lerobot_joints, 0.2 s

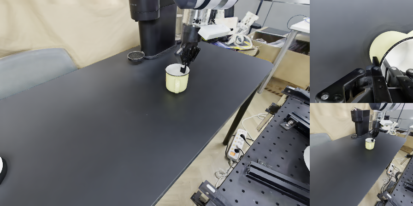R joints -8 20 0 -135 19 153 -25, 500 -60 69, 0 14 -99, 0 99 14, 9. Camera 165 389 396, 56 -48 -68, -67 -74 -3
{"j1.pos": -8.4, "j2.pos": 19.8, "j3.pos": 0.2, "j4.pos": -135.2, "j5.pos": 18.7, "j6.pos": 152.7, "j7.pos": -24.7, "grip.pos": 10}

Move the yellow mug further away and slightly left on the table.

{"j1.pos": -8.7, "j2.pos": 19.8, "j3.pos": 0.4, "j4.pos": -135.2, "j5.pos": 18.7, "j6.pos": 152.7, "j7.pos": -24.7, "grip.pos": 0}
